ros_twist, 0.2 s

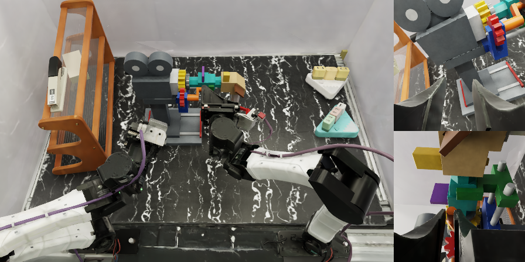R 357 1 266, 100 -1 4, 4 4 -100, 11. L 249 151 272, 98 -19 6, -16 -92 -37, 32. Camera -172 -4 921, 52 4 -85, 2 -100 -4

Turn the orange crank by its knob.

right_twist: {linear: {x: -0.010, y: -0.002, z: -0.023}, angular: {x: 0.00, y: 0.00, z: 0.00}}
right_gripper: {position: 0.000}
left_twist: {linear: {x: 0.000, y: 0.000, z: 0.000}, angular: {x: 0.00, y: 0.00, z: 0.00}}
left_gripper: {position: 0.032}
